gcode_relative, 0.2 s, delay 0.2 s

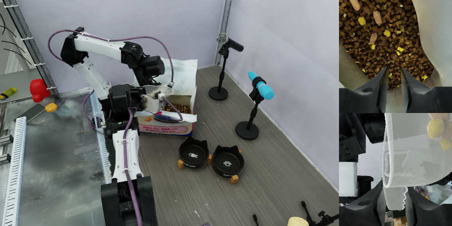R 84 117 315, 46 87 -19, 4 -23 -97, 26. L 168 190 149, 21 -24 -95, -73 -68 1, 16. Camera 8 -529 843, 24 65 -72, 94 -34 0

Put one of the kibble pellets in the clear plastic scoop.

T1 G91 G1 X0.0 Y0.0 Z0.0 A0.0 B0.0 C0.0 S0.0
T2 G91 G1 X0.0 Y0.0 Z0.0 A0.0 B0.0 C0.0 S15.1
